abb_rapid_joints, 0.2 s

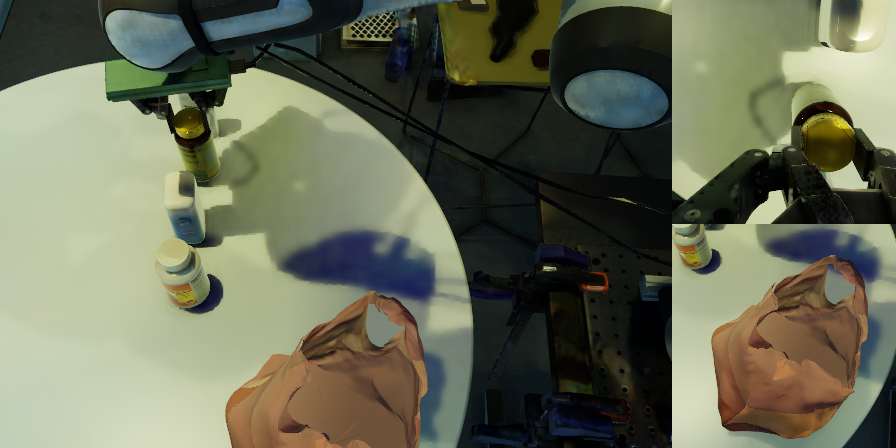R joints -4 46 -18 -72 12 112 57, 710 -204 114, -3 0 -100, 98 20 -3, 40. Camera 473 395 815, 4 -54 -84, -100 -7 0
MoveAbsJ [-3.7,45.8,-17.9,-71.5,12.3,112.1,57.5], vmax, fine, tool0;
g_MoveTo 39.5;

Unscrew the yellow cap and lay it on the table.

MoveAbsJ [-3.7,46.4,-17.6,-72.3,13.0,114.9,57.7], vmax, fine, tool0;
g_MoveTo 0.0;
